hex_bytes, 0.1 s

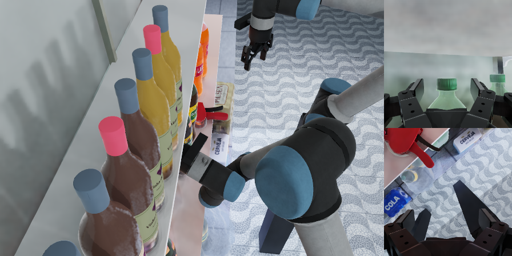R 232 674 955, 2 100 1, 72 -2 69, 85. L -129 650 583, -86 -27 44, 46 0 89, 62. Camera 982, 0 73 68, 100 0 0

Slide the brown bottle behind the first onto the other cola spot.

800800800800800800000800800800800800800456
